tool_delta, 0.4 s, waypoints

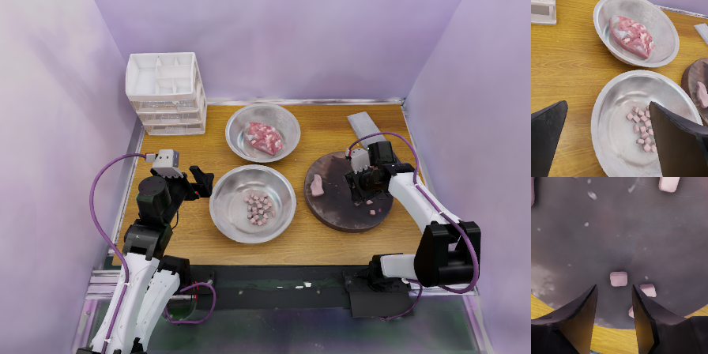R 311 878 432, -18 92 35, 89 0 45, 35. L -195 717 417, 24 25 94, 94 -30 -16, 86. Camera 965, 0 87 50, 100 0 0

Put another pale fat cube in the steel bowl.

R486504519503501498499 L500500500500500500500
